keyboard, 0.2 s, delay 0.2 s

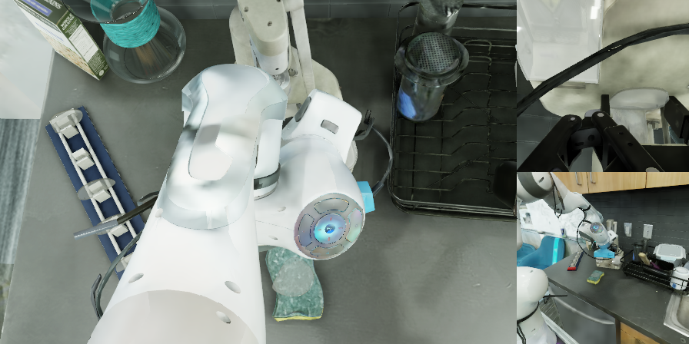R -48 799 345, -17 75 64, -97 0 -26, 57. Camera 888, -10 95 31, 99 10 0

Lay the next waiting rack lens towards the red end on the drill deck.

> x40
